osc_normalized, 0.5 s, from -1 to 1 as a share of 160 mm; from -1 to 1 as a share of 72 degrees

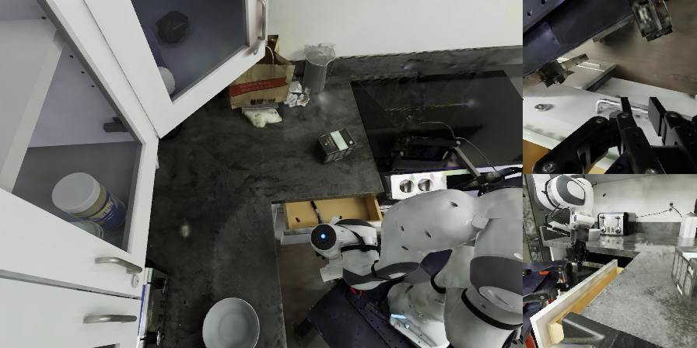R 283 53 -38, -15 -32 -94, 45 82 -35, 24. Camera 291 417 1031, 35 -30 -89, -64 -77 0

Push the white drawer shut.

[0.118, -0.079, -0.417, -0.006, -0.013, -0.009, 0.45]
